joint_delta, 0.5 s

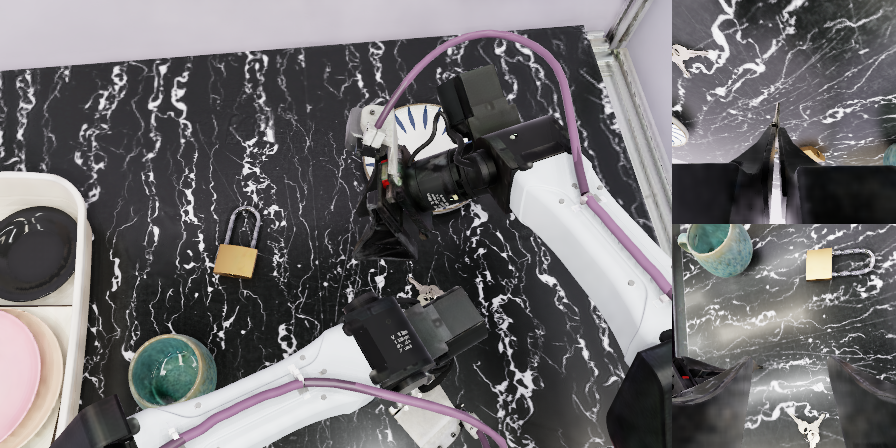R joints 15 104 86 -47 -56 -45, 347 -80 190, 1 87 -50, 96 -15 -23, 61. L joints -67 125 107 -64 -6 77, 231 -80 92, 16 -7 -98, -59 80 -15, 4. Camera 55 -33 847, 41 -2 -91, -9 -100 -1

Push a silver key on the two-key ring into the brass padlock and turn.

R500474468509500500499 L513393444587486261496
